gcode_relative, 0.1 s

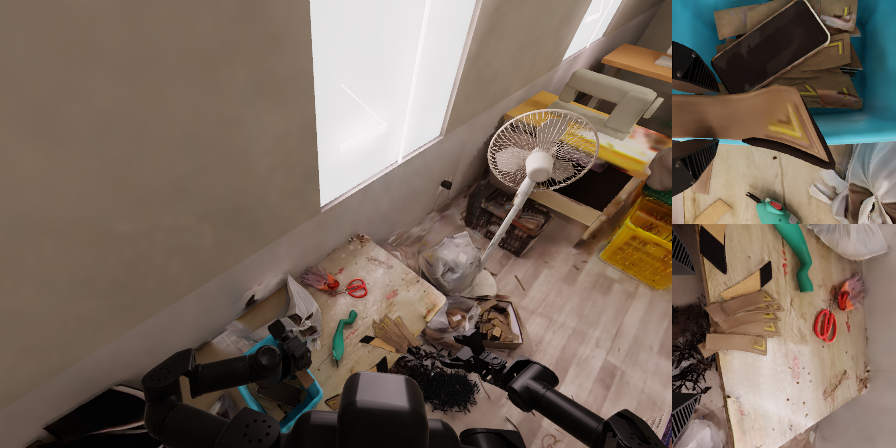R 410 -295 234, 57 47 -67, 64 -77 0, 88. L 292 221 231, 1 0 -100, 68 -73 1, 39. Camera -62 69 1410, 66 4 -75, 6 -100 0

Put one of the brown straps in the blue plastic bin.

T1 G91 G1 X0.0 Y0.0 Z0.0 A0.0 B0.0 C0.0 S87.6
T2 G91 G1 X-2.3 Y5.2 Z-1.0 A0.0 B0.0 C0.0 S0.0
